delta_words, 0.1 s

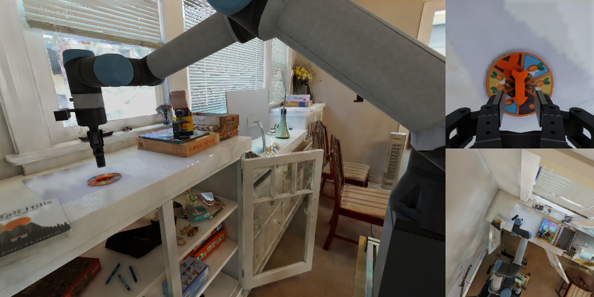R -379 202 619, 0 100 0, -49 0 87, 32. Camera 270, -1 28 96, 100 4 0

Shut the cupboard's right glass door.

R right 7 up 6 away 10 cw 1 open 1
